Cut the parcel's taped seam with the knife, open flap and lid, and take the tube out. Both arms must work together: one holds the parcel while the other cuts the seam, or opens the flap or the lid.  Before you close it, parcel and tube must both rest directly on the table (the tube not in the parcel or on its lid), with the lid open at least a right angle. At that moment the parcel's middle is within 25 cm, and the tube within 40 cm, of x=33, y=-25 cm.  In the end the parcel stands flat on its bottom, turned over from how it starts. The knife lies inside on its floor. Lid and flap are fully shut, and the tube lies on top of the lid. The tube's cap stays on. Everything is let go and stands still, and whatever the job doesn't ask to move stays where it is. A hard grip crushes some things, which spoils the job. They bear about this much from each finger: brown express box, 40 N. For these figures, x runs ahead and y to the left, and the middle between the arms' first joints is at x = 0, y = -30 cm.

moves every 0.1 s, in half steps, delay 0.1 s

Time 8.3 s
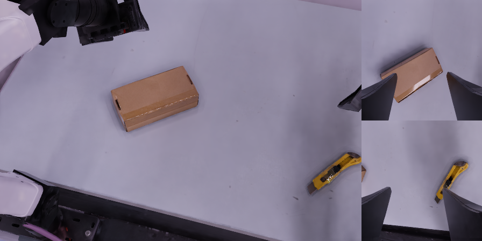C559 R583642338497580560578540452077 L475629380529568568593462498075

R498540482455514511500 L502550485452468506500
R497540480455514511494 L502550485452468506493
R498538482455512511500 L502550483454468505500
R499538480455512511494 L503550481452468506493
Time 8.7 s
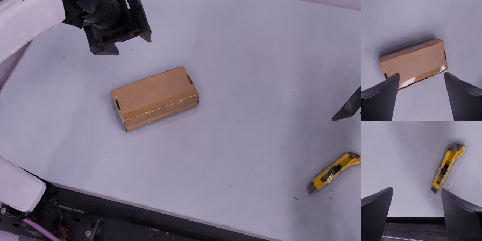C559 R583650336494591540573531440071 L476638379518583553593468520067

R499538480453512512500 L505550480452468506500
R497538478454514514495 L506548482452468506493
R497536478454514514500 L505550478450468506500
R498520482467512510500 L503532479464476505500
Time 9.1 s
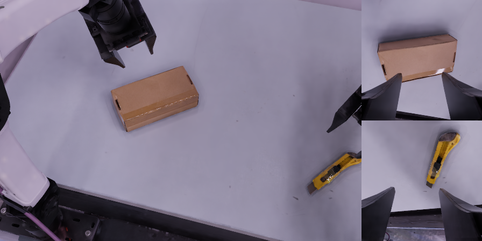C559 R582658333491598518569520431066 L477647379508594534589478539060

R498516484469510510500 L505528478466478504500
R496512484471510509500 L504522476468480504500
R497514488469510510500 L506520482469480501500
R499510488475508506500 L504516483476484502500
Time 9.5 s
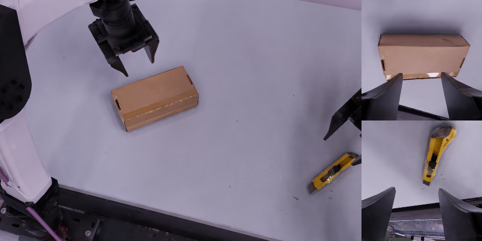C559 R582663332487599504566512426065 L477653378502598520586488550058

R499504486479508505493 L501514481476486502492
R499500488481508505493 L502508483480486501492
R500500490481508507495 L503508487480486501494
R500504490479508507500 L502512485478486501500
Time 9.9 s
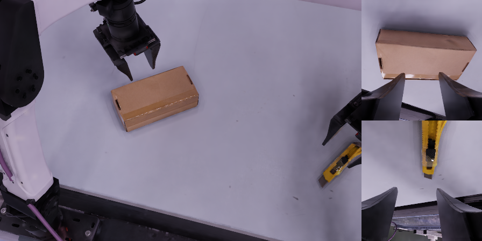C559 R582666331485599496564507424058 L478656377501599511583493556051

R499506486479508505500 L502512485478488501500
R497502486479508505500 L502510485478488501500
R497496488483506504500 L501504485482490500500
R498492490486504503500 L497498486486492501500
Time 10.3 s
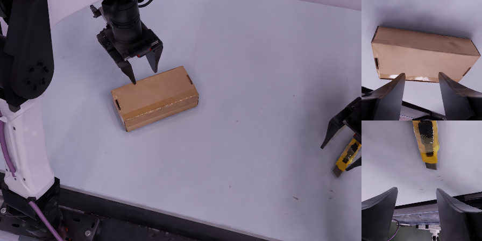C559 R582669331483598489563503422058 L479659376499600504581498559051

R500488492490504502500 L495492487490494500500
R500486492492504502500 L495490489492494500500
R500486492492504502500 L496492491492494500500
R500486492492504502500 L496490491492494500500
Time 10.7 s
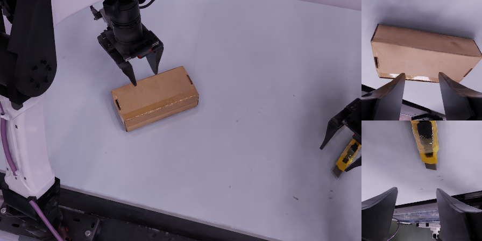C559 R581669330482598488563502422058 L479660376499600502580499560051

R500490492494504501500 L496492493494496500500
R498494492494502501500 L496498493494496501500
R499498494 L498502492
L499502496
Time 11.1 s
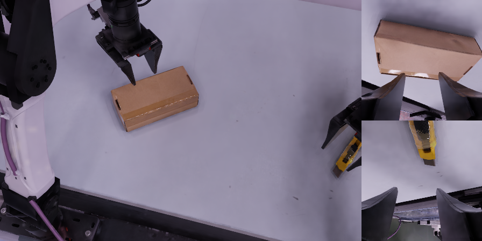C559 R582668330481597486561500421058 L479659375499600499579501562051

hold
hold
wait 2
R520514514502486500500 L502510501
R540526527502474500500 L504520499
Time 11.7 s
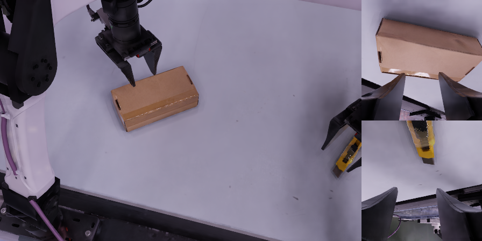C559 R581668329481597484561499421058 L479659375499600498578502562051

R554536534502464500500 L504528499
R554538528502460500500 L505536497
R548530517501460498500 L503538495
R532528506501466498482 L503536495
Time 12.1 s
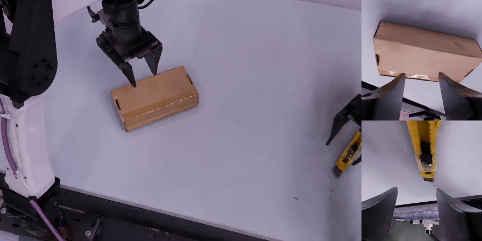C559 R587673335481597483569501428058 L479661375499600499578501563051

R523528501501474498482 L503534495
R515530492500480498487 L503530495
R513530495501486496500 L502530493
R512526497503488495500 L502524493
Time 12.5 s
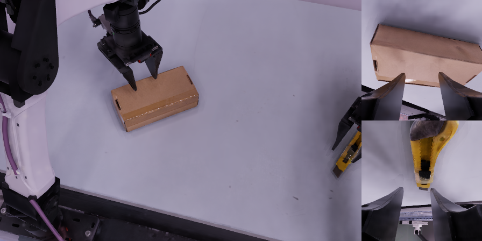C559 R590676336482596481576501434041 L479664375499600499578501563051

R509526496503490495500 L502526493
R506528490501492496500 L504528493
R505530486500492498500 L504528491
R504526484498492499500 L502528491
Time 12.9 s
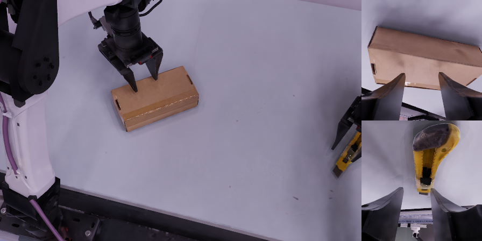C559 R590678337483597482576502435041 L479665375499600499578501563051

R505522488498492499500 L502528491
R505518488500492498500 L504524491
R505518488500492498500 L502520491
R505518488500492498500 L502518491
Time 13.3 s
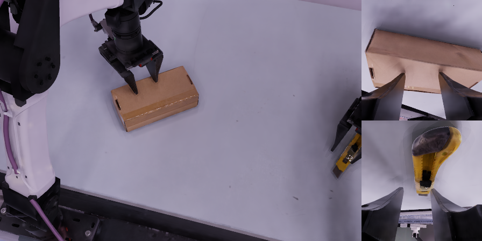C559 R590678336483597482576501435041 L479667375499600499577501563051

R505518488500492498500 L502516491
R505516488499494496500 L501516489
R504516491497494497500 L501514489
R504516491 L501512489
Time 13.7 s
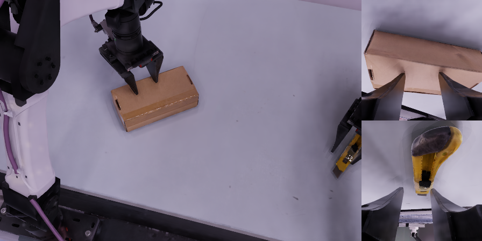C559 R590678336483597481577502437040 L479668375499600499577501563051

R504516491 L502508493
R504516491 L502508491
R510516489 L501508489
R514514488 L501508489
R514514488 L501508489
R514514488 L501508489
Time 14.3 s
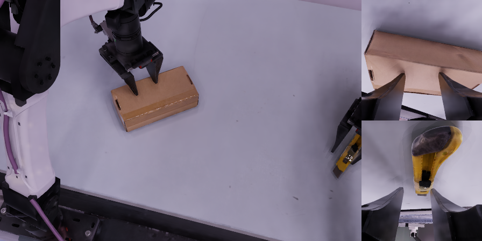C559 R590678336483597481578502437040 L479668375499600499577501563051

R512518489499498496493 L501508489
R506516492500498498493 L501508489
R503508497500500498461 L501508489
R500506498500498500466 L501508489
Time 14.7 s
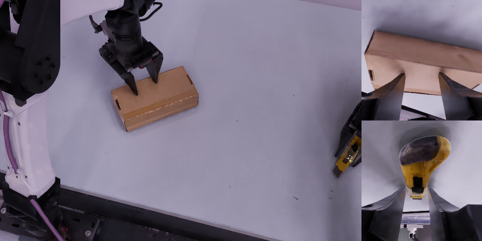C559 R592680335484597480578500437029 L479668375499600499577501563051

R498506500500500500476 L501508489
R498506500502500500476 L501508489
R498506500502500500476 L501508489
R498476500515494501490 L501508489
R497448503530490503490 L501508489
R481426507544484503490 L501508489
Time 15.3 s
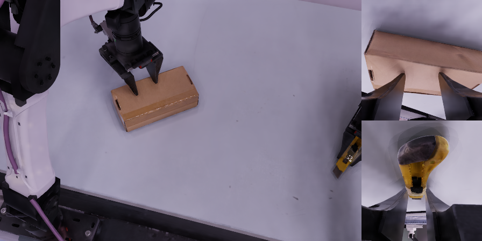C559 R592680334484597481579501438024 L479668375499600499577501563051

R466406519555482505490 L501508489
R443406535559482506490 L501508489
R422416542557482506490 L501508489
R415440538547484507490 L501508489
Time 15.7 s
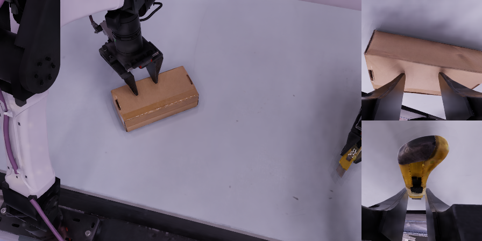C559 R589671333485599500583513445024 L479668375499600499577501563051

R408448535544486510490 L501508489
R410446537544490510490 L501508489
R417442539544494510490 L501508489
R412436543548494511490 L501508489
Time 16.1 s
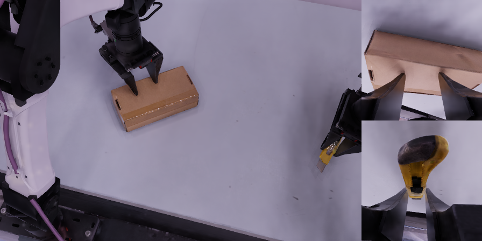C559 R577667335483597514588522457024 L479668375499600499577501563051

R408434544548494511490 L501508489
R413438540546496511490 L501508489
R408434544547494513490 L501508489
R408434544548494513490 L501508489
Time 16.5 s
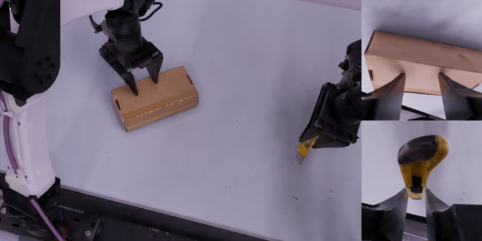C559 R565662338479593529590530468024 L479668375499600499577501563051

R414434544546496511490 L501508489
R410432543550496512490 L501508489
R411428547552496512490 L501508489
R416430545550498512490 L501508489
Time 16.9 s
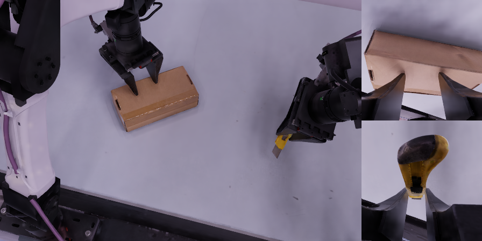C559 R552658340474587542591537479024 L479668375499600499577501563051

R411430549550496512490 L501508489
R407430550550496512490 L501508489
R411432547548498513490 L501508489
R404434546549498515490 L501508489
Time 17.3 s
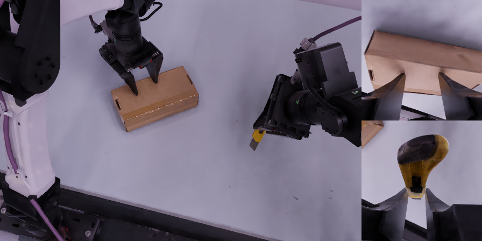C559 R540655342470579553591540491024 L479668375499600499577501563051

R403438549549498517490 L501508489
R405442548547498515490 L501508489
R399450550545498516490 L501508489
R397456550543498516490 L501508489
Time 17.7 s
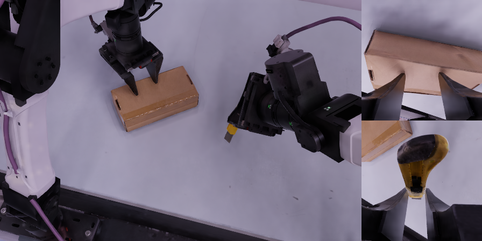C559 R527652345465569563591542503024 L479668375499600499577501563051

R397458548543498516490 L501508489
R392452547544498518490 L501508489
R390446548546498519490 L501508489
R390440548546498519490 L501508489
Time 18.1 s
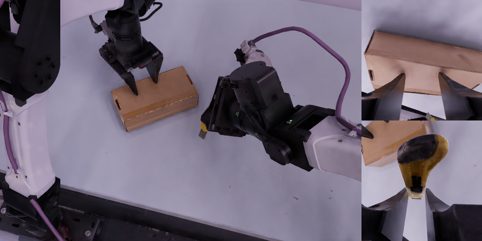C559 R514656348462562569590541513024 L479668375499600499577501563051

R387432551548496521490 L501508489
R383420554549496523490 L501508489
R384410556551494524490 L501508489
R405404550545496524490 L501508489
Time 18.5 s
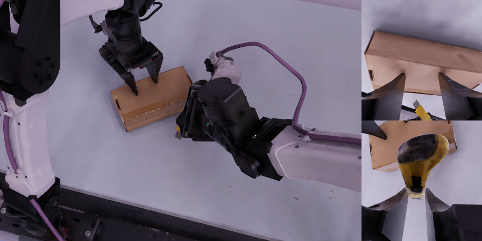C559 R501660350459554574589540521024 L479668375499600499577501563051

R416406545541498523490 L501508489
R426408541538498521490 L501508489
R425412539536498522490 L501508489
R430418532532496521490 L501508489
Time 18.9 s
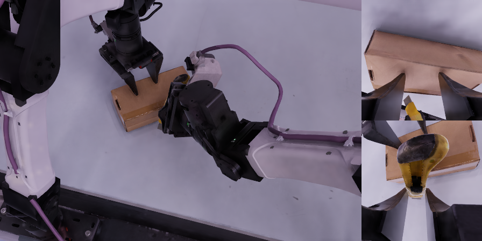C559 R492658353456545578588539527024 L479668375499600499577501563051

R437418528530498519490 L501508489
R443416527528498520490 L501508489
R445416526528498520490 L501508489
R446418524526498520490 L501508489
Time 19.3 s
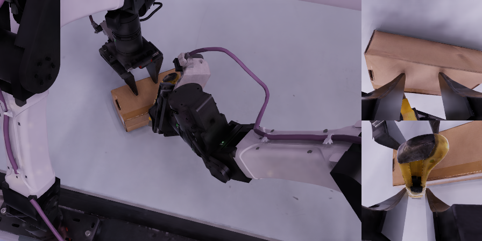C559 R488658355454540579587538531024 L479668375499600499577501563051

R448420521525498518490 L501508489
R450422521523498519490 L501508489
R453420520523498519490 L501508489
R459420518521498519490 L501508489
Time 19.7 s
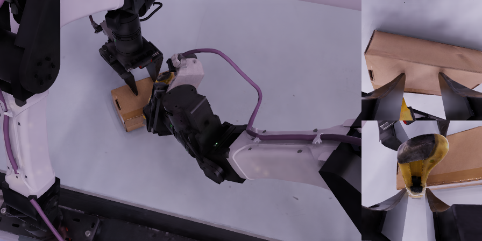C559 R485658355453538580587538533024 L479668375499600499577501563051

R465422517519500520490 L501508489
R467422516519500518490 L501508489
R467422514517500518490 L501508489
R467424514517500518490 L501508489
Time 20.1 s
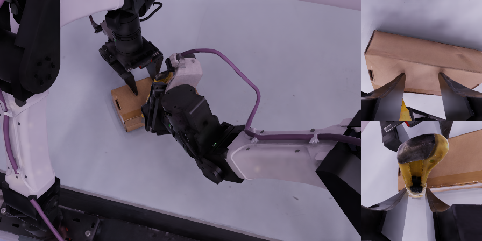C559 R484657356453536580586538534024 L479668375499600499577501563051

R468430512516498517490 L501508489
R480448509512500514490 L501508489
R493470504506500507490 L501508489
R500486502 L501508489
